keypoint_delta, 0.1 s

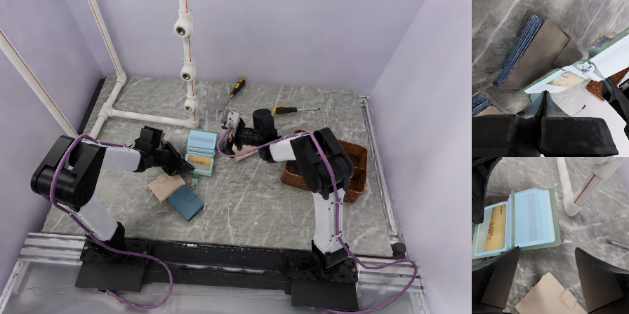R -37 827 584, -90 28 32, 27 -23 94, 80. L -141 878 494, 55 74 40, 58 -68 45, 0. Camera 910, 2 85 52, 100 -2 0

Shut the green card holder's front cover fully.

R501508503501502504500508497 L499503498495504501494504501
